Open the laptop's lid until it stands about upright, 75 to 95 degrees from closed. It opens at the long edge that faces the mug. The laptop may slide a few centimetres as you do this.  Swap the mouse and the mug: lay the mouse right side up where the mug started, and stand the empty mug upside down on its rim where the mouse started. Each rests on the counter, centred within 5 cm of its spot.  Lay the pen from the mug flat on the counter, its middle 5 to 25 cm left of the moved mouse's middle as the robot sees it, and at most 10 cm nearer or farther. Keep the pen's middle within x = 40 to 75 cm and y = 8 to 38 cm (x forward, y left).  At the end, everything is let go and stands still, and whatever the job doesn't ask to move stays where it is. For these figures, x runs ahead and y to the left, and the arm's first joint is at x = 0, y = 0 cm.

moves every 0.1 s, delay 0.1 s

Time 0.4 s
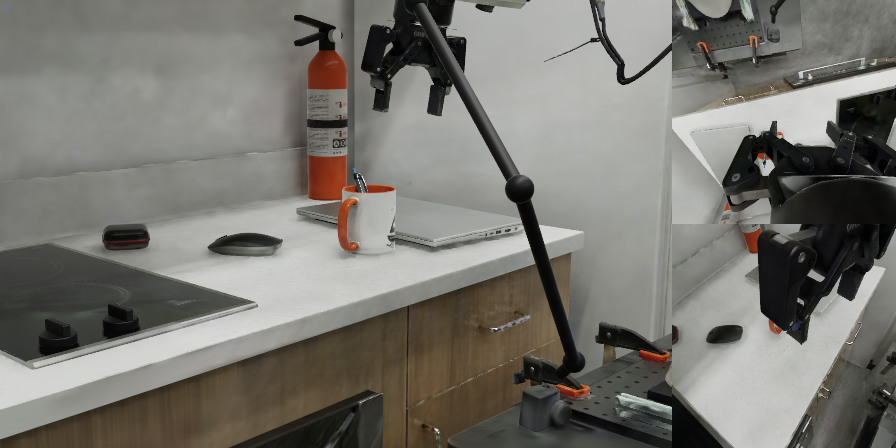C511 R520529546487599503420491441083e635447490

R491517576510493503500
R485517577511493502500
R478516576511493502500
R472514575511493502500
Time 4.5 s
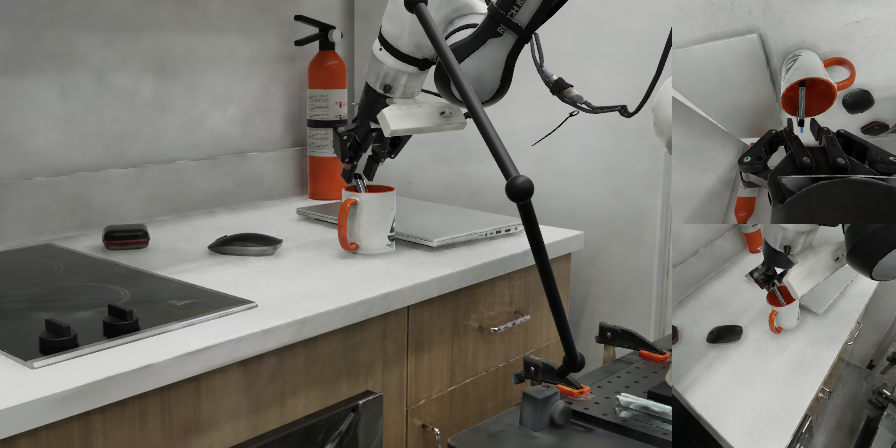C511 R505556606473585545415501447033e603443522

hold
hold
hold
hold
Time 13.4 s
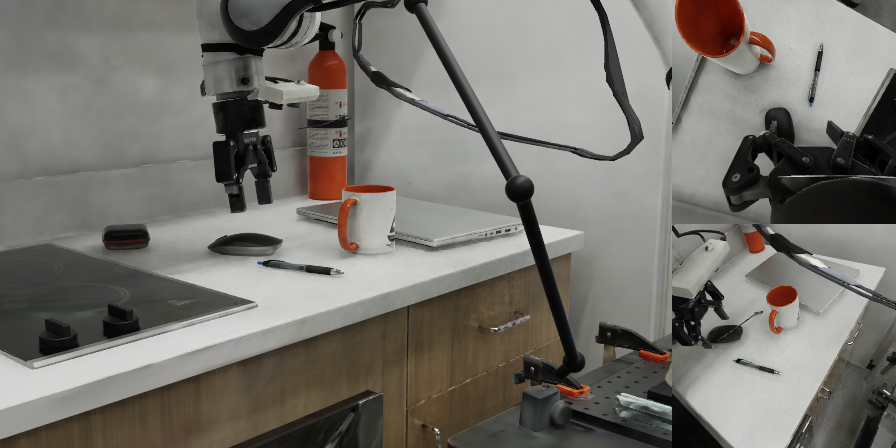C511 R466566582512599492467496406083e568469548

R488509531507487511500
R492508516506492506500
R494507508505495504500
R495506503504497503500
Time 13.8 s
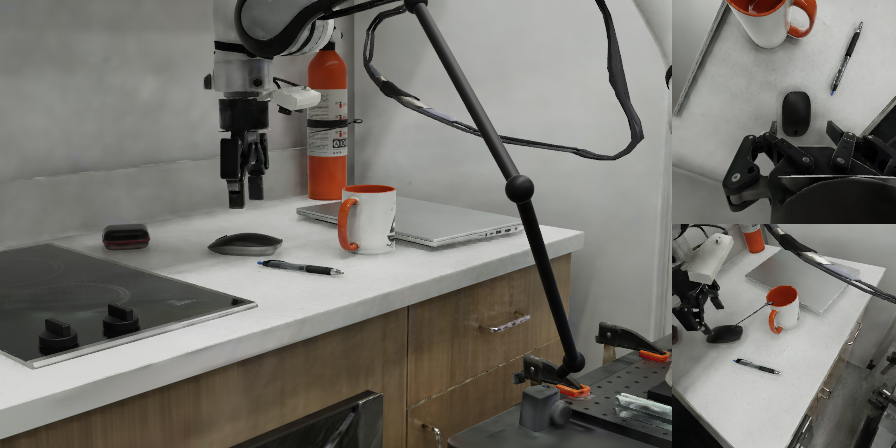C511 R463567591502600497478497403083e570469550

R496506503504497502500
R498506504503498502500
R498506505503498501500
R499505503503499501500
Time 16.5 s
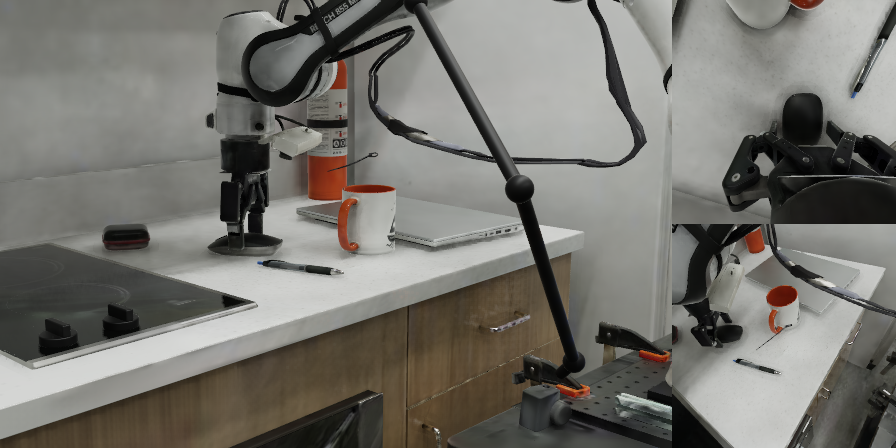C511 R463583592500600500477500403083e568473553

R497504501
R497502501
R497500502
R498499502
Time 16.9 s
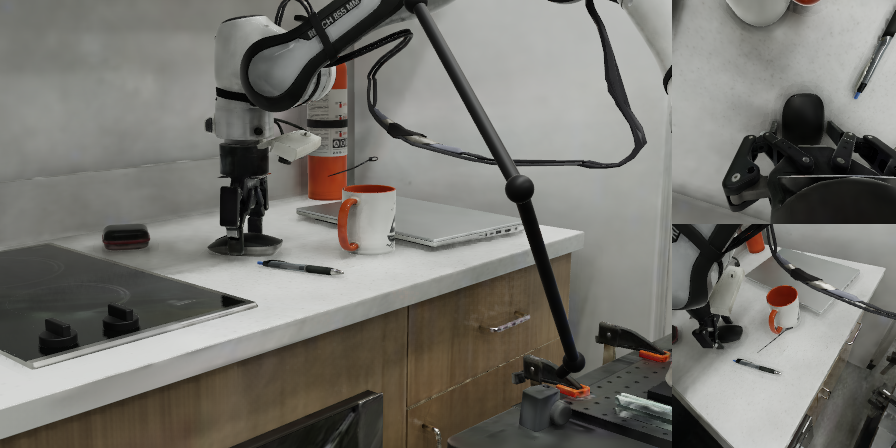C511 R462584591500600500477500403083e567473553

R498499502
R499499500
hold
hold
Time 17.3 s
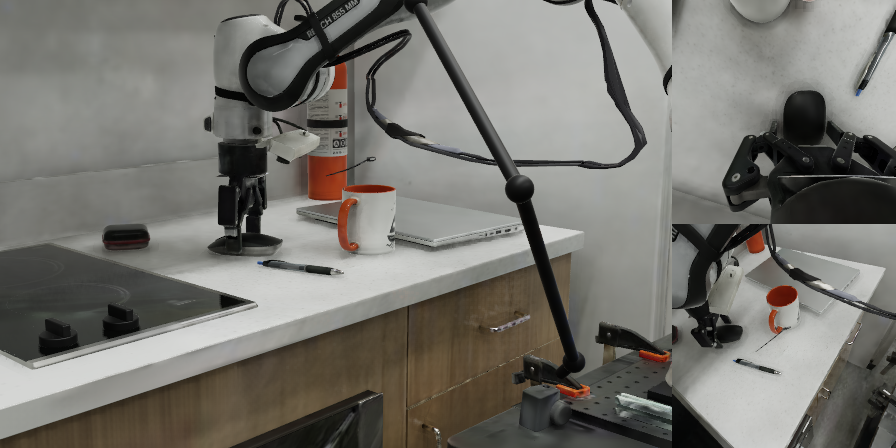C511 R461584592500600500477500403083e567474553

hold
hold
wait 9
R500499500499500500460
R500499500499500500460
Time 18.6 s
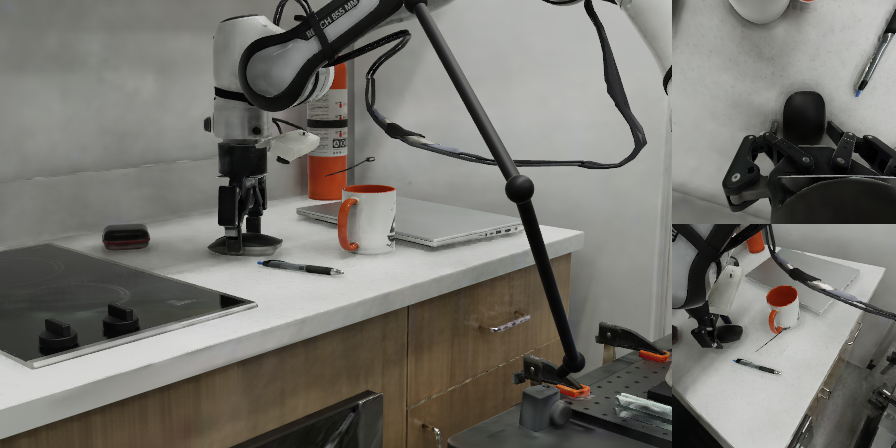C511 R462584592500600500477500403082e567474553

R500499500499499500460
R500500499499499500460
R500501499499499500460
R500501500500499501460
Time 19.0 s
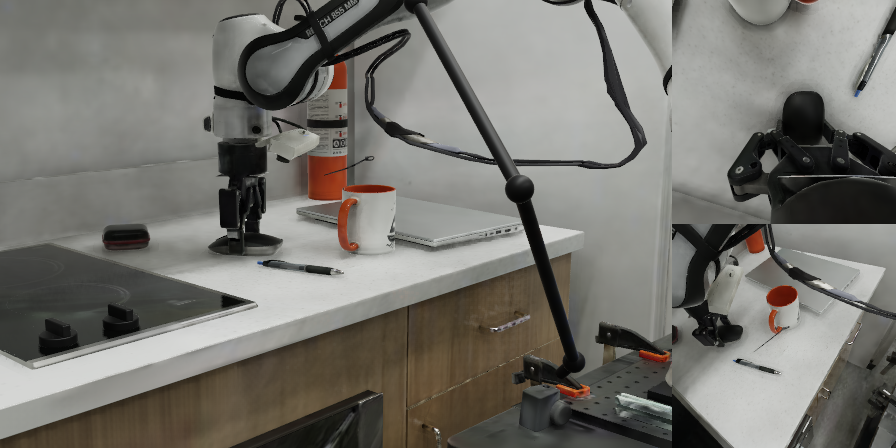C511 R462584592501600500477500403066e567474553

R500500500500500501460
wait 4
R500492500
R500484500
R498477496500503500490
R497470493500506500490
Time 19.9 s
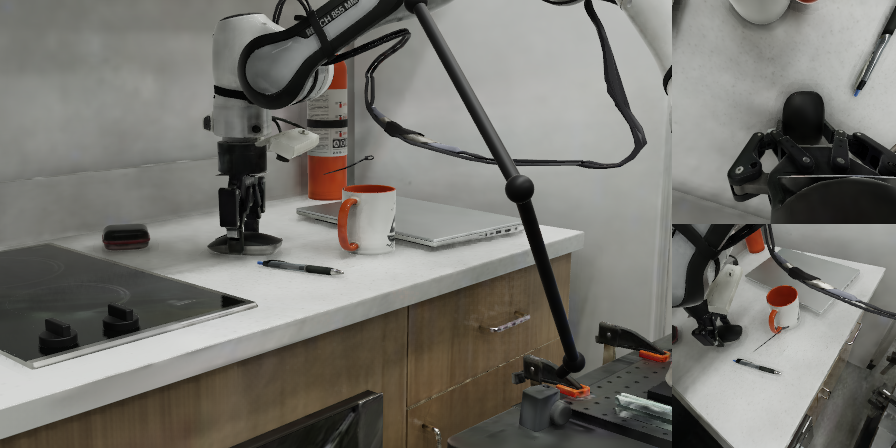C511 R461583592500600500477500403066e567474553

R493473483500514499490
R490478474500522499490
R488485468500526498490
R487491465500528498490
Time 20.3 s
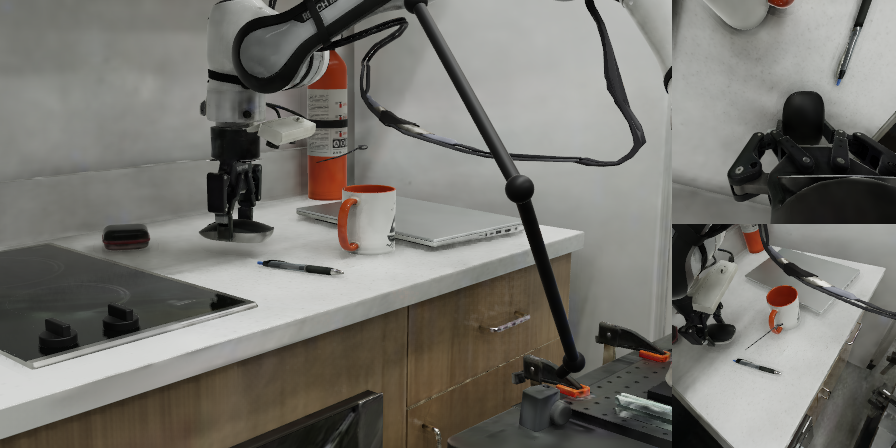C511 R458577588498600499465498406066e567472551

R488493468501528497490
R488494471501528497490
R488494473502528498490
R488494474501529498490
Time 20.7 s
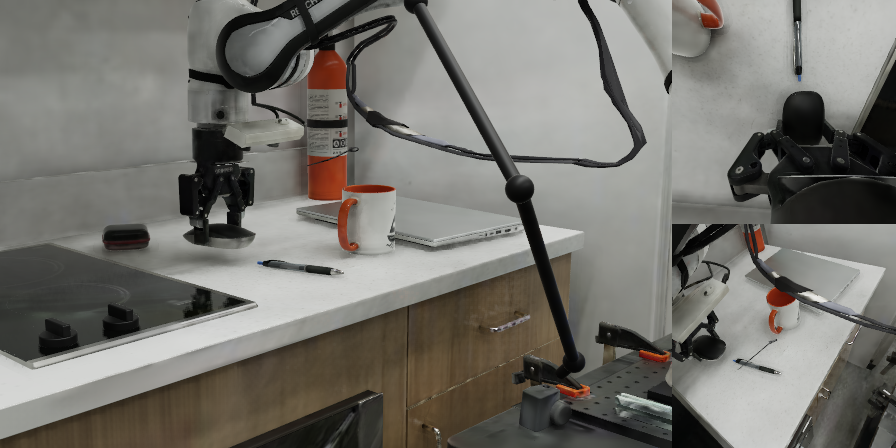C511 R453577577499600498443498418066e564472547

R487497474501529498490
R486498474501529498490
R489505479501524498490
R491511483501520498490
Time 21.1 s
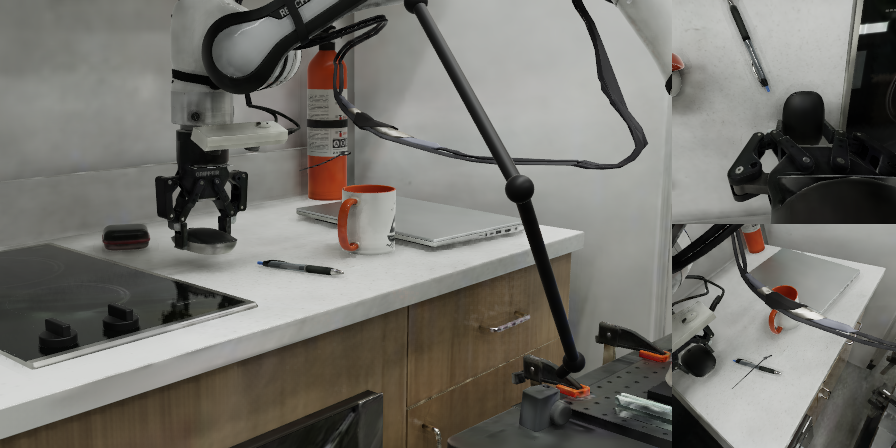C511 R449577569498600499423498436066e561473543

R494518492501513498490
R496522498501509498490
R496519502501506499490
R494515504501504500490
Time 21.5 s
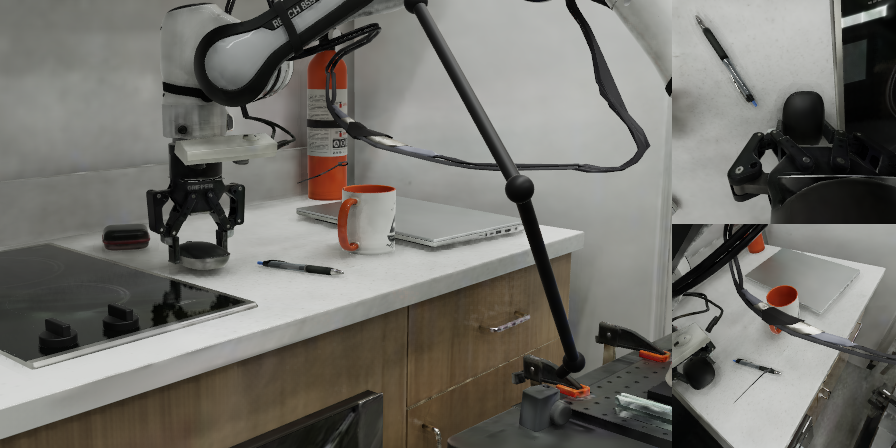C511 R448582565501600499417500445066e559474541

R494508504501503501490
R494504503502503501490
R495504502502503501490
R495504502502503501490
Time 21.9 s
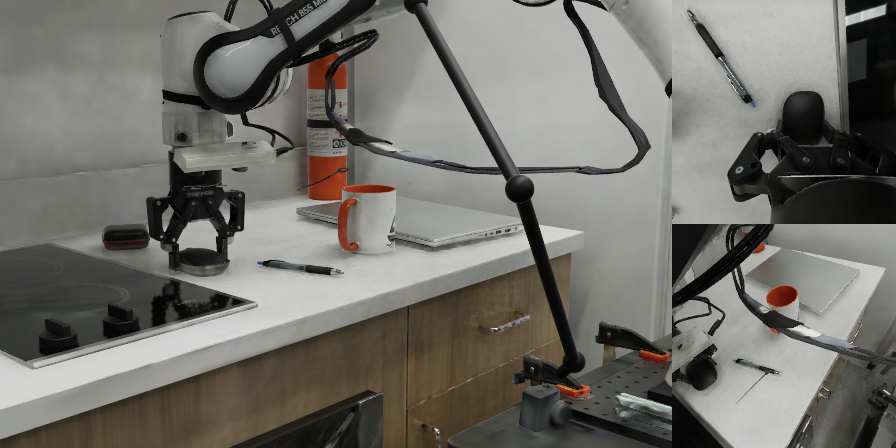C511 R448584565501600499416500445066e558476541

R495504502501503500490
R496504502
R496504501
R497504500
R498504500
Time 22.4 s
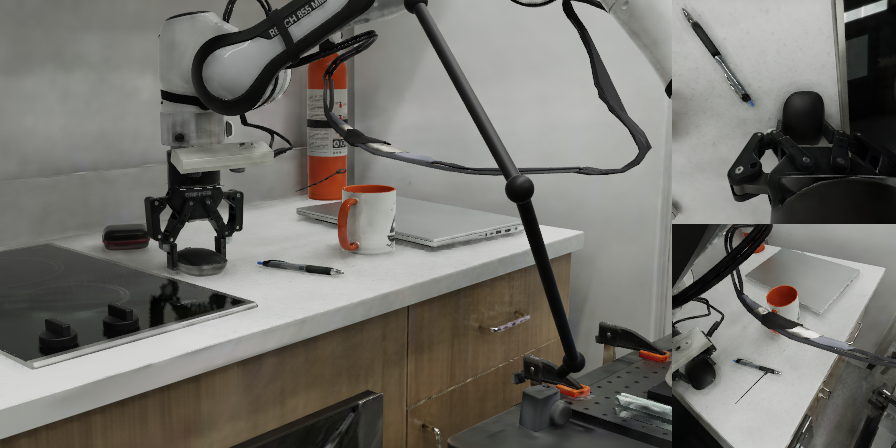C511 R447584566500600500415500447066e557476540

R499504500
R500504499
R501504499
R501504499
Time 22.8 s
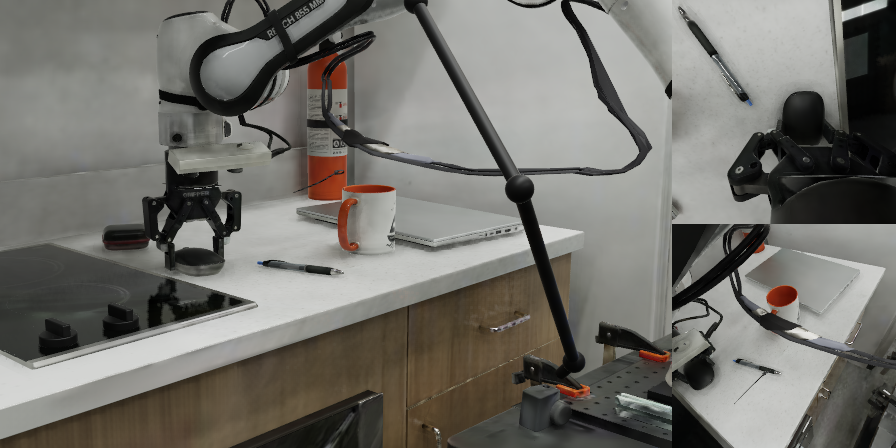C511 R447584566500600500415500448066e557476540

R501504499
R501504499500499500516
R501504499500499500516
R501495499500499500517
R501485499500499500511
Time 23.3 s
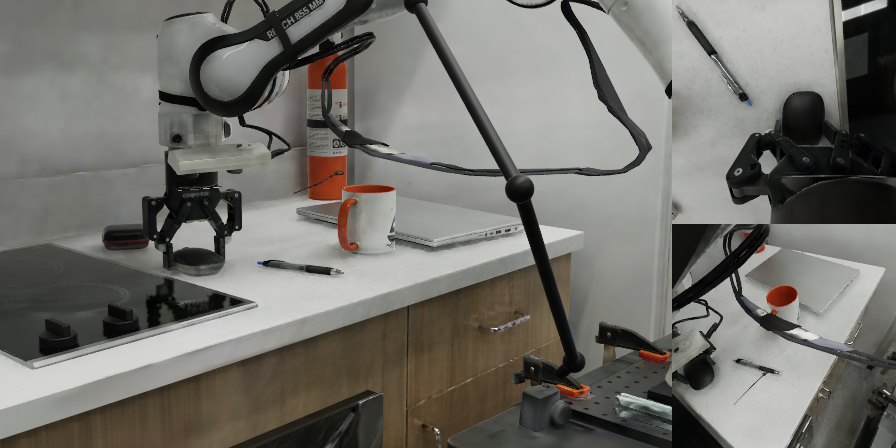C511 R447584566500600500415500448076e557476540

R506464502501503500500
R512447503501506500500
R532445508503516499500
R552448511505525498500
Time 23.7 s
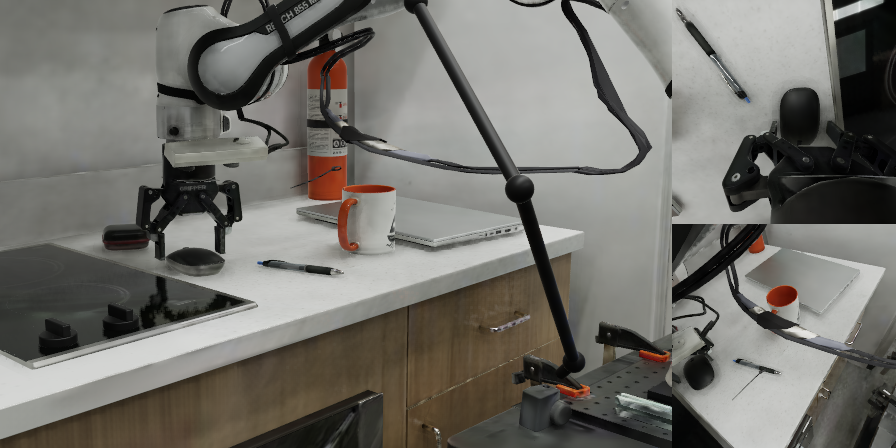C511 R445580567498600500413499451083e558475540

R569457514506531497500
R580465513506535497500
R584469512507536497500
R583471511507537498500
